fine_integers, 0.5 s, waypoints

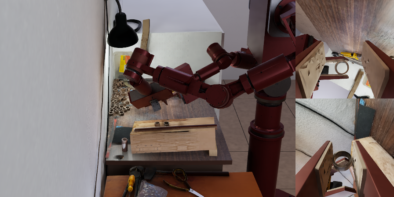R 426 39 139, 87 32 -37, -40 4 -91, 19. L 438 100 135, -35 -68 -65, 91 -7 -41, 35. Camera 477 1779 890, 0 -92 -40, -100 0 0
42564,3932,13912,-15431,12982,-6829,1875,43756,10047,13483,17949,19801,-11918,3506

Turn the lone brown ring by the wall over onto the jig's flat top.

42773,3780,13901,-15452,13004,-6803,526,43315,7117,13657,18014,19743,-11818,3450
